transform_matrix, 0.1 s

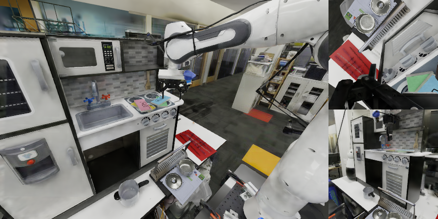R 551 66 618, 4 -9 -100, 71 71 -3, 87. Camera 79 524 907, 66 -58 -48, -63 -77 6
matrix: -0.707 0.707 0.038 0.551 0.702 0.707 -0.086 0.066 -0.088 -0.034 -0.996 0.618; gripper: 0.087

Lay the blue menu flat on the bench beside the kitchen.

matrix: -0.530 0.845 0.066 0.608 0.827 0.533 -0.179 0.062 -0.187 -0.040 -0.982 0.625
